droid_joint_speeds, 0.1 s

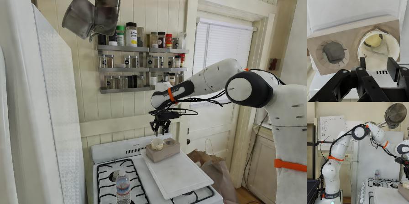R joints -6 20 2 -98 -3 122 16, 672 -61 236, 9 -5 -100, 34 94 -2, 39. Camera 28 553 659, 74 -64 -23, -65 -76 1

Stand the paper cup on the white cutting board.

[-0.01, 0.06, 0.01, 0.09, 0.03, -0.04, -0.05, 0.55]
